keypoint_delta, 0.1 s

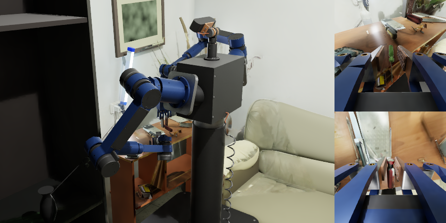R -16 789 1942, 1 100 -1, 85 0 53, 17. L -54 816 1743, -13 47 87, 99 0 15, 27. Camera 844, 0 34 94, 100 0 0

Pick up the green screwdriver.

R517499544512500510485500492 L501508500498501498507502500
